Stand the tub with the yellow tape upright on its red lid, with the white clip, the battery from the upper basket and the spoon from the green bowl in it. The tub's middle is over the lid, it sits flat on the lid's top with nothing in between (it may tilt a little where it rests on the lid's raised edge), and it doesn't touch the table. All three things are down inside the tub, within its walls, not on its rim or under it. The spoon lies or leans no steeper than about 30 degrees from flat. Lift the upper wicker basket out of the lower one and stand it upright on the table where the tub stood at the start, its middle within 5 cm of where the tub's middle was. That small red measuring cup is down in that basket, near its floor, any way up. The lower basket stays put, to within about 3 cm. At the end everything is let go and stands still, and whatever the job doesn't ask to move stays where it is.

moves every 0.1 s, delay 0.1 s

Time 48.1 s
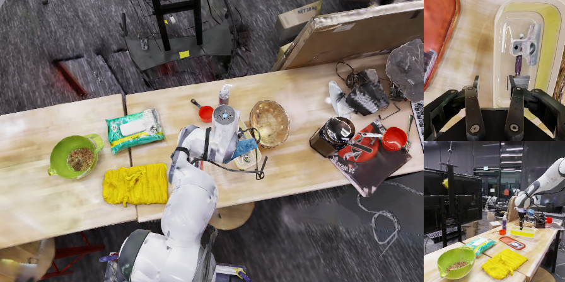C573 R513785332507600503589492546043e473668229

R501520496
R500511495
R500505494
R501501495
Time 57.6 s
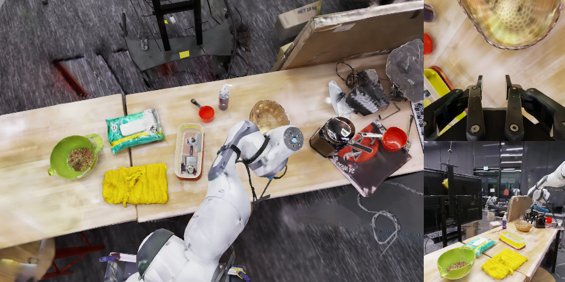C573 R542772326481596521578528444036e483669226

R582510523505512512500
R569511523505509510500
R559511522504507509500
R543511521503505506500
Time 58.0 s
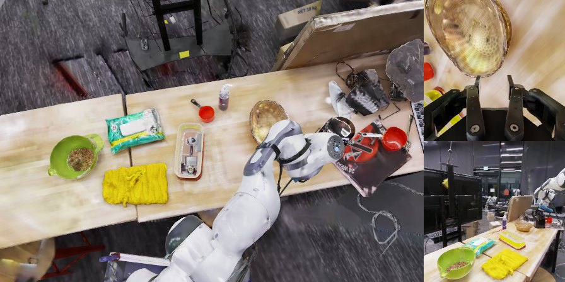C573 R565772328475593528566538435039e495678232

R530511520502503505500
R517511518501502503500
R508510516
R504509514
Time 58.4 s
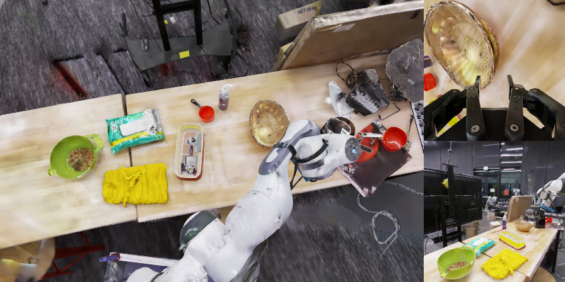C573 R574772330473591530562541433039e502684234

R502509511
R501509510
R500510509
R501510508
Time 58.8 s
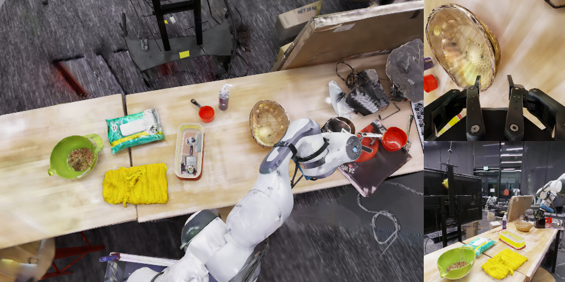C573 R574772331472591531562541433039e502686235

R501508506
R501505504
hold
R500498500
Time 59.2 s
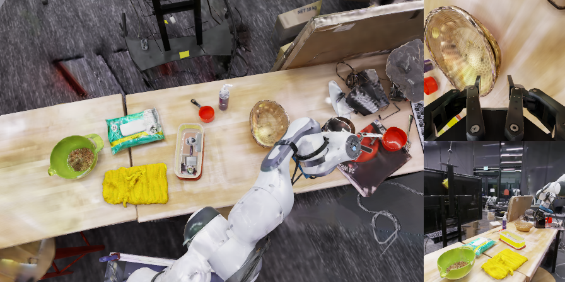C573 R574775333471591531561542433039e504688237

R500497498
R500497498
R499499497
R498499498
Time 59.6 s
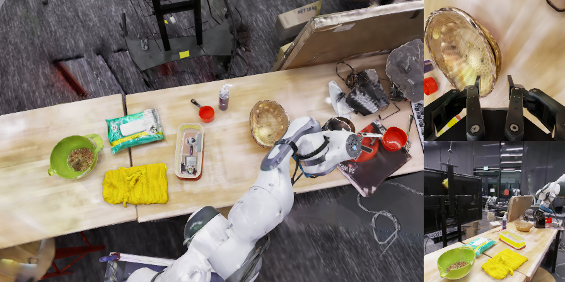C573 R575775333472591531561542433039e504689237

R498499498
R498499498
R498499498
R498499498
R498499498
R498499498
R498499498
R498500498
R498500499
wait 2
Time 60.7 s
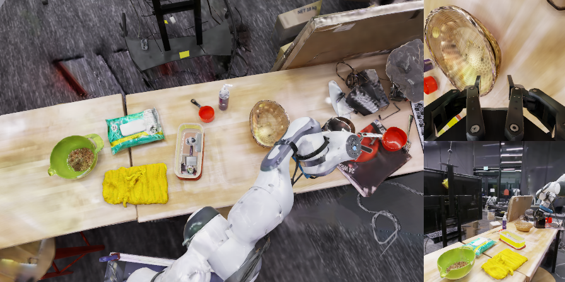C573 R574775333471591531561542433039e503688237

hold
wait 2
R500506505
R499512508
R497521511
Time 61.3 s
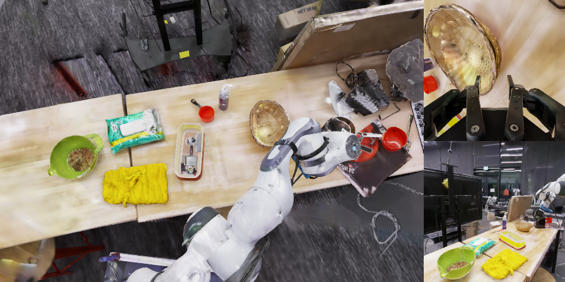C573 R574775333471591531561542433039e503688237

R497528514
R497532514
R498532514
R499527511
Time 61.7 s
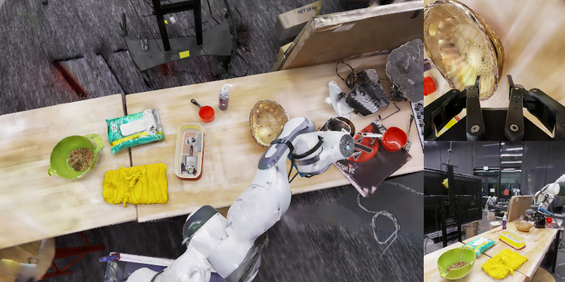C573 R571780335470590530561543433039e503689238

R499522508
R502515506
R503510505
R505506505
